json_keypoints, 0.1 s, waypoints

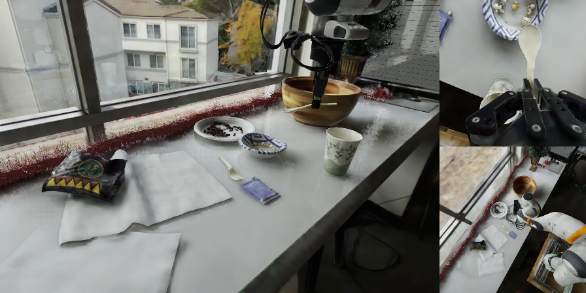R 496 -273 174, 1 -2 -100, 47 -88 2, 10. Camera 166 404 384, 65 -62 -45, -68 -73 3
{"arm": {"points": [495.6, -270.5, 294.2, 489.4, -259.9, 173.8, 503.6, -286.8, 174.6]}}

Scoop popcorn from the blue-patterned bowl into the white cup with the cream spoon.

{"arm": {"points": [496.2, -274.5, 232.0, 513.1, -256.5, 114.1, 521.7, -274.5, 114.3]}}
